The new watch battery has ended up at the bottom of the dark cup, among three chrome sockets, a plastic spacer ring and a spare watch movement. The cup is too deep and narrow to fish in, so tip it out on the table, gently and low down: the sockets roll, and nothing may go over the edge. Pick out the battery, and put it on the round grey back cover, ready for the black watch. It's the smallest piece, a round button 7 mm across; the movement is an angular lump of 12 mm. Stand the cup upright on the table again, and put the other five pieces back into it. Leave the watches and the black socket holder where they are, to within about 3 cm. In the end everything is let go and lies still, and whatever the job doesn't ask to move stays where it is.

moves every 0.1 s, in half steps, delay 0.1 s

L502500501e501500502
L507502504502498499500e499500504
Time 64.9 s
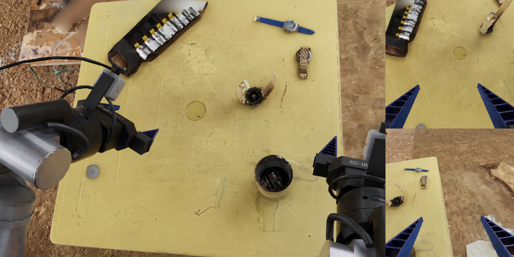C567 R539673298519557580597501476104e503639183 L430676319529583548584502446103e381639235

L517502507502496499500e499500511
L524504511504494501500e499500517
L534504517508494500500e500500521
L543504516508494500500e499500523
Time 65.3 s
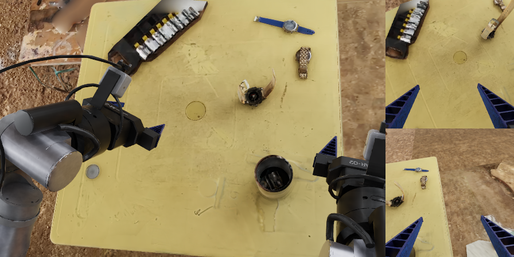C567 R539673298519557580597501476104e503639183 L434677321527581551586503449103e381639237

L547502517510494499500e501500529
L555500517514494498500e499500532
L561500515518494497500e497498532
L568496511522498495500e498498536
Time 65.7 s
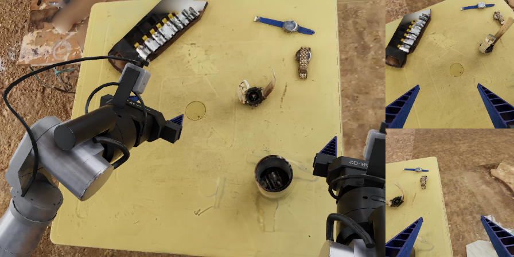C567 R539673298519557580597501476104e503639183 L444677325525576561590506456103e381639243

L573494505523502493500e498496536
L577494497522504491500e499494538
L579492491524508490500e500494540
L580490482526512488500e497492539
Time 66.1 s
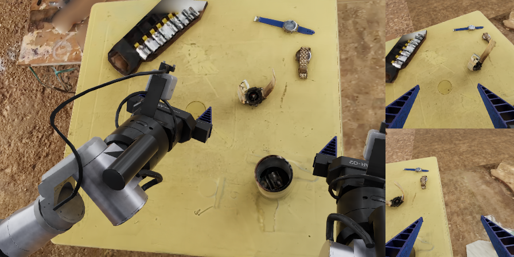C567 R539673298519557580597501476104e503639183 L459674326529562573590507458103e381638250

L579494472525516486500e495490537
L578498460524522484500e495490537
L574502448523526485500e494488535
L567508438519530486500e496488535
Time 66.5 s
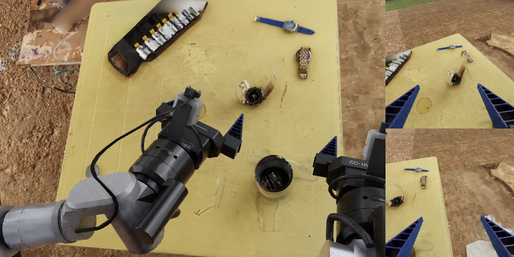C567 R539673298519557580597501476104e503639183 L475672320545543578586505449103e380636258

L558512430515532487500e494486535
L546520425511532488500e493486533
L537526422508534491500e494486529
L525532423505534494500e494486527
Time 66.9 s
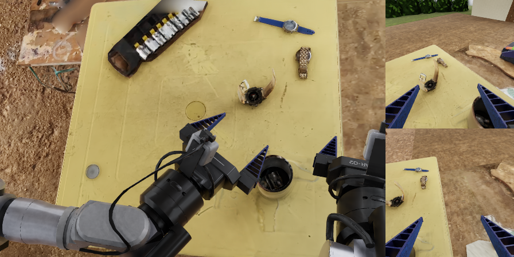C567 R539673298519557580597501476104e503639183 L487674306566529569572502431103e379633265

L516534428503530495500e495486525
L507534433501528498500e496488522
L499532442500524500500e495490518
L495528456501520502500e496492514
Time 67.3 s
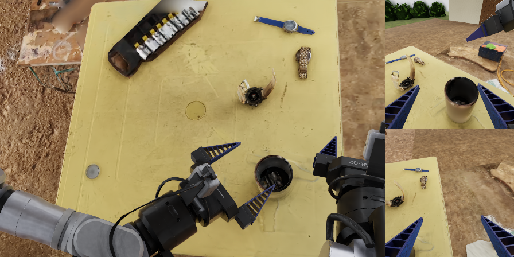C567 R539673298519557580597501476104e503639183 L490680291580525554556500417103e378631269

L496522466501514502500e497494509
L494514481500508500500e498496507
L498506492e499498504
L498504501
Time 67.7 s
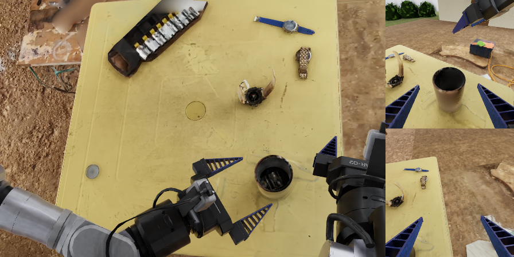C567 R539673298519557580597501476104e503639183 L490684285585525547549499413103e377630271

hold
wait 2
L502506501e504502501
L512520507e518506497
L524538511e536514493
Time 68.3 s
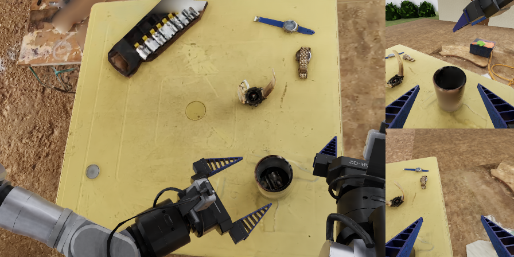C567 R539673298519557580597501476104e503639183 L490685285585525547548499412103e378630271

L531552518e547518490
L532558522e555518487
L532558522e558516484
L529552520e554514486
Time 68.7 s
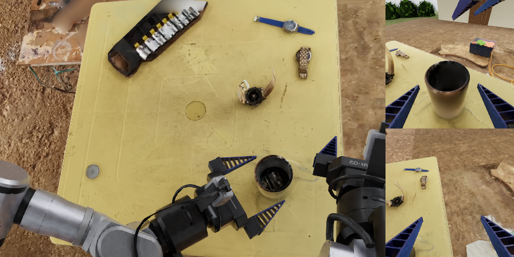C567 R539673298519557580597501476104e503639183 L497695288585525546548499412103e387633269

L521542514e544510487
L512526511e527504492
L504512505e510502497
hold
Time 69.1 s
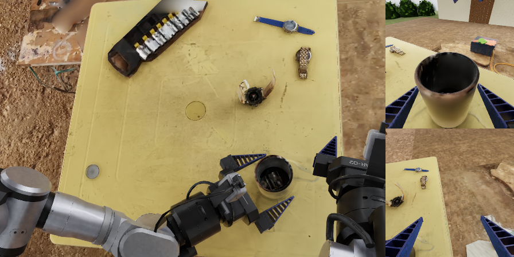C567 R539673298519557580597501476104e503639183 L501702291585525547548500412103e395635267

hold
hold
hold
L500500500500500500460
L500500500500500500460
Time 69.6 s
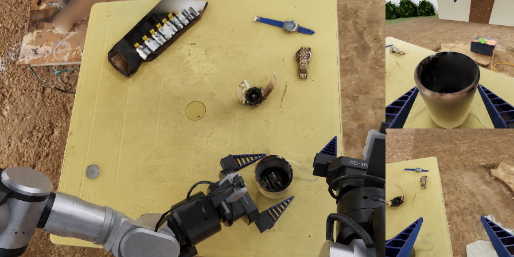C567 R539673298519557580597501476104e503639183 L501702291585526547548500412096e395635267

L500500500500500500469
L500500500500500500485
L500500500500500500485
L500500500500500500485
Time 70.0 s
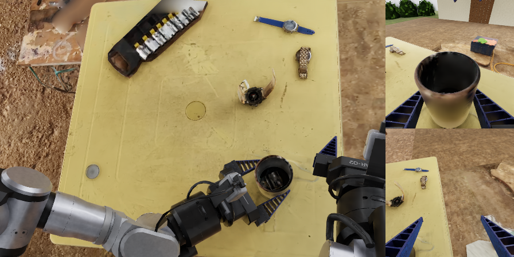C567 R539673298519557580597501476104e503639183 L501702291585526547548500412074e395635267

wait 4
L492486502486490502490
L485472507474478504490
L481470506475480499490
L483474505480484496490
L476484511483484499490
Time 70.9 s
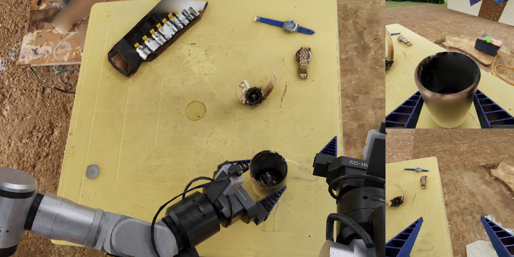C567 R539673298519557580597501476104e503639183 L497699292578535552559488420074e389635267

L485484507487490500490
L483486507489492499490
L478490511489490499490
L474490512490490501490
